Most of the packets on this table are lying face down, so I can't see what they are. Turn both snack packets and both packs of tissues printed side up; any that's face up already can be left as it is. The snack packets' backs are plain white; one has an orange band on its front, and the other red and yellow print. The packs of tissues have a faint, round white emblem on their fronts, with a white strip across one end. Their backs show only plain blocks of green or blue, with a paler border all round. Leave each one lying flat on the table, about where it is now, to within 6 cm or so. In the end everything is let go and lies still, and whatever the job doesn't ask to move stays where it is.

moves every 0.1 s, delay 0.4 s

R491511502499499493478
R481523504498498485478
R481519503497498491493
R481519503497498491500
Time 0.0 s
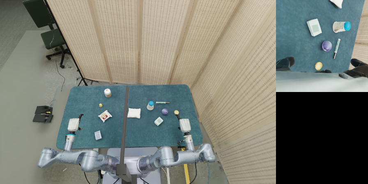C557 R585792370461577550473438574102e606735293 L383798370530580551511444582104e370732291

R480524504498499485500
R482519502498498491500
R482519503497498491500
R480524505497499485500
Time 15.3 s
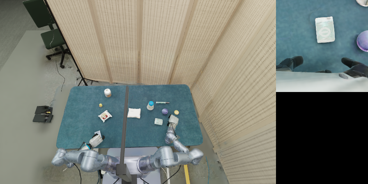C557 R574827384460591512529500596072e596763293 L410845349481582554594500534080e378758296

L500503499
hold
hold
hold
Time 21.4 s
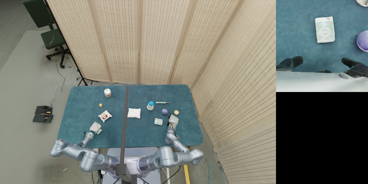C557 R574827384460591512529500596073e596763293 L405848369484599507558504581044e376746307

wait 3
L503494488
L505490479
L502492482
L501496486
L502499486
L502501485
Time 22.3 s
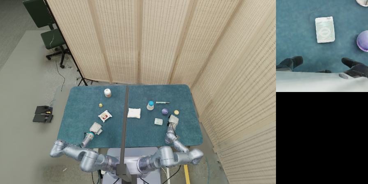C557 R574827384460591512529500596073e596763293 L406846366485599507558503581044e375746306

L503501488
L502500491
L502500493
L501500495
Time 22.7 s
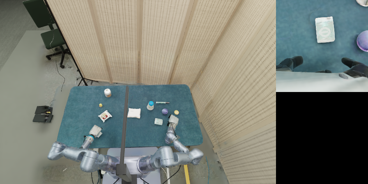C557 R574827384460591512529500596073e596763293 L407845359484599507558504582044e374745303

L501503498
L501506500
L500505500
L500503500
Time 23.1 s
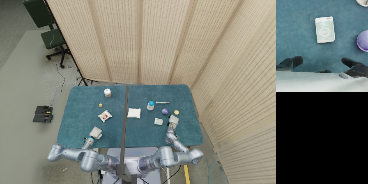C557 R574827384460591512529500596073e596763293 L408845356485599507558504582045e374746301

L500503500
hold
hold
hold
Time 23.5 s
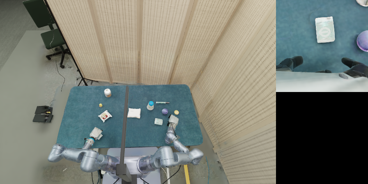C557 R574827384460591512529500596073e596763293 L408847355484598507558504581044e374748300

hold
L500500500500500500540
L500500500500500500540
L500500500500500500540
L500500500500500500529
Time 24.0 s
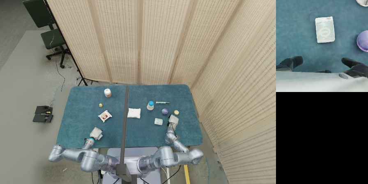C557 R574827384460591512529500596073e596763293 L408848355484598507558504581044e374748300

L500500500500500500516
L500500500500500500506
hold
hold
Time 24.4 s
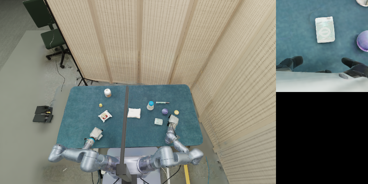C557 R574827384460591512529500596073e596763293 L408848355484598507558504581087e374748300

hold
L506482506500501500500
L512464512499501500500
L518472522499502501500
L522490525498502501500
L526497525497502500500
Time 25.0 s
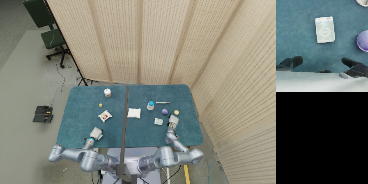C557 R574827384460591512529500596073e596763293 L409847355484599506558504581095e374747301

L528497526497503500500
L527498525498503500500
L527498525498502500500
L527498526497502501500
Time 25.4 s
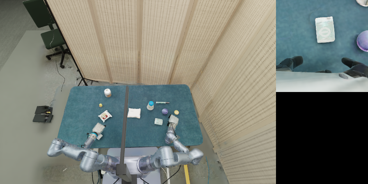C557 R574827384460591512529500596073e596763293 L416838364484599505560506580095e375741308

L528497527497503501500
L527497526498503500500
L527498525498503500500
L527498525498503501500
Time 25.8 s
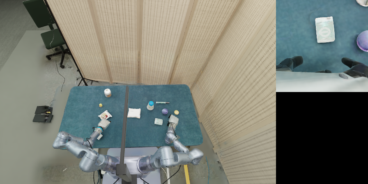C557 R574827384460591512529500596073e596763293 L426837374484599501562509578095e380740319

L528497525498503501500
L527497525498503500500
L527497525497503500500
L527497525497502500500
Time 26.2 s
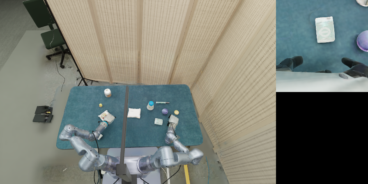C557 R574827384460591512529500596073e596763293 L437837385484599499565512575096e388738330

L529497525498502500500
L529498525498503500500
L528498524497503500500
L527498524497503501500
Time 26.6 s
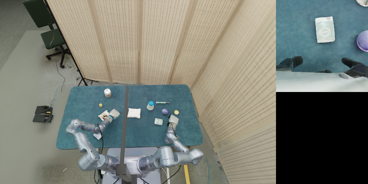C557 R574827384460591512529500596073e596763293 L447836396483599496567514573096e398736339

L528498523497503500500
L526498521497502500500
L518499513
L515498510499501500500
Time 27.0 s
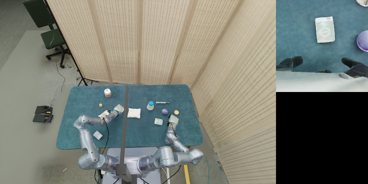C557 R574827384460591512529500596073e596763293 L459835408483598493569518570096e411734346

L514499510498502500500
L514498511
L512500508
L509500506
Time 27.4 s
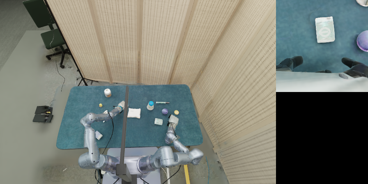C557 R574827384460591512529500596073e596763293 L466834415482598491571519568096e421733349

L508499505
L507499505499501500500
L507500504
L507500504
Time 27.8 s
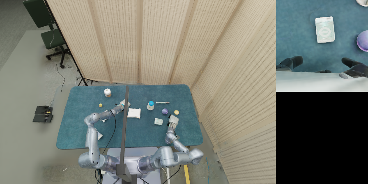C557 R574827384460591512529500596073e596763293 L470834419482598490572520567096e427734350

L507500503
L505499502
L502499500
hold
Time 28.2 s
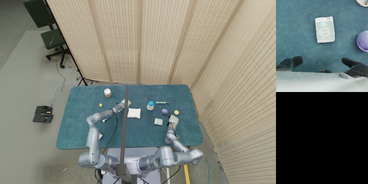C557 R574827384460591512529500596073e596763293 L472834421482598489572521566096e430735350

hold
hold
hold
L501511501
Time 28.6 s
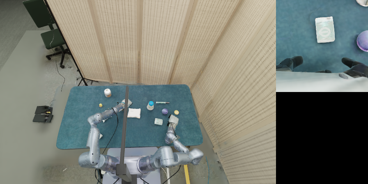C557 R574827384460591512529500596073e596763293 L473834422482598489572521566096e432735350

L501522501
L500526497
L500522497
L499515499
L500511499
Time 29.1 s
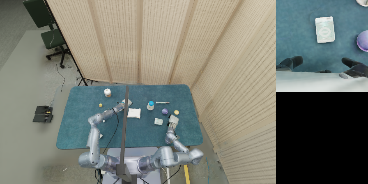C557 R574827384460591512529500596073e596763293 L474836423483598489572520567096e432738349

L499506494
L498503487
L493501485
L487499486
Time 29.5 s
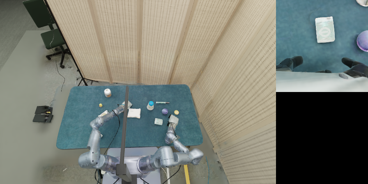C557 R574827384460591512529500596073e596763293 L474844422483598489572520567096e432746348

L486499486
L488499487
L490500486
L492500484
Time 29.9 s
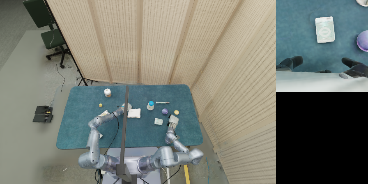C557 R574827384460591512529500596073e596763293 L472845416483598488572521566096e428745348

L494500483
L494499483
L496500483
L498500483
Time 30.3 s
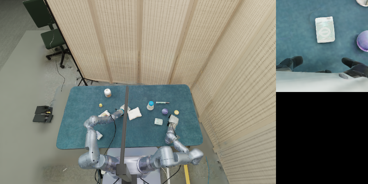C557 R574827384460591512529500596073e596763293 L469845410483598488572521566096e422743348

L500500483
L501500484
L503500484
L505500484
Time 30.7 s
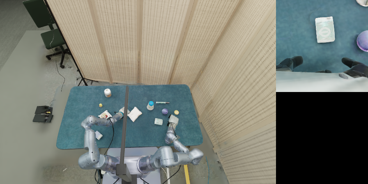C557 R574827384460591512529500596073e596763293 L468845402483598488572520566096e419741347

L498497493
L492494501
L488484505
L490477503
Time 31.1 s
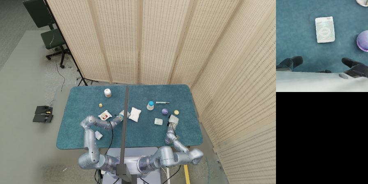C557 R574827384460591512529500596073e596763293 L470845395483598488572520566096e418740347

L493474503
L495473503
L498484501
L500495500
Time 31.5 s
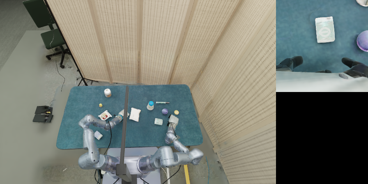C557 R574827384460591512529500596073e596763293 L467840395482598489572521566096e416736347

hold
hold
hold
hold
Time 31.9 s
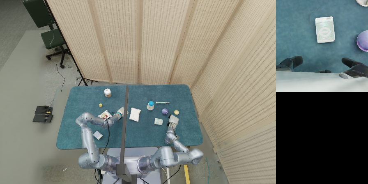C557 R574827384460591512529500596074e596763293 L465832396482598489572520566096e414728347

R493501504501495496525 L486495496502498497500
R487502507502491493525 L473489492505495494500
R482502509503489493514 L464486493506493493500
R488502505502493496505 L479490496504496496500
R488502505502493496500 L478491496505495496500
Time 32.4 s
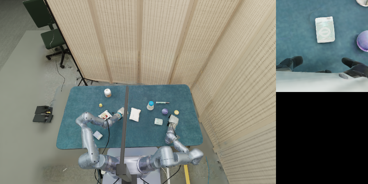C557 R574827384461591512528500596079e596763293 L465832395483598489572520566096e413728346

R486502507502491494500 L474488493506494493500
R482502509503489493500 L464487492507493493500
R488501506502493496500 L478490496505496496500
R488502505501493496500 L479491495504496496500
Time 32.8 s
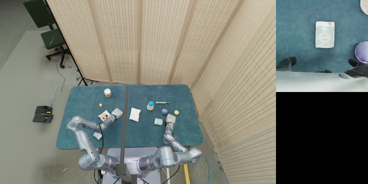C557 R569828386467594511516495599095e595765295 L454828392491599495568510572096e399730340

R486502507502491494500 L474487493506494493500
R482502508503489493500 L465487491507493494500
R489502505502493495500 L478491494504496496500
R489502505502493495500 L478490495504496496500
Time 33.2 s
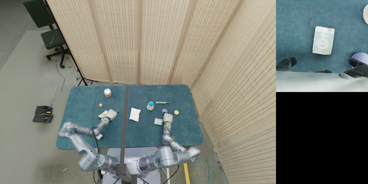C557 R564828389473596510504491599095e594766296 L444824389499600502563499578096e387732330

R486502507502491494500 L473487493506494494500
R481502508502488494500e499498512 L465487491507493494500
R488501506502492496500 L479491494505496496500
R490501506502493495500 L477491495505496497500
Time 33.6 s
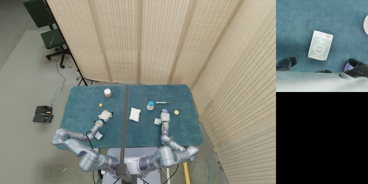C557 R559829391480597511492487599095e593767299 L434819386507599509556488582096e379732319

R487502507502491493500 L473488492506494494500
R481503508503489493500 L464487491506493495500
R488502505502493496500 L478492493504496497500
R488502505502493496500 L477491494505496497500
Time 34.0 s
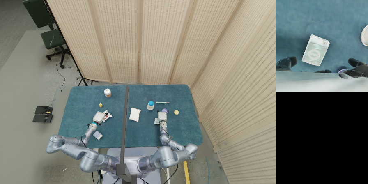C557 R554829394486598512479486597095e592767302 L424815382514597518549478585096e374732309

R486502507502491494500 L473489492506495494500
R482502508502489493500 L465488490506493494500
R488501505502493495500 L478492493504496497500
R489501505502493495500 L478492493504496497500
